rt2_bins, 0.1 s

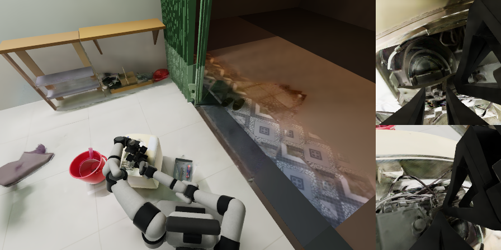R 435 426 333, 59 68 -43, 80 -40 46, 0. L 466 435 338, -1 0 -100, -97 25 1, 23. Camera -55 24 1347, 63 3 -78, 7 -100 2

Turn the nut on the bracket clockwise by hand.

0 128 128 128 128 128 128 255 128 128 128 128 128 128 187
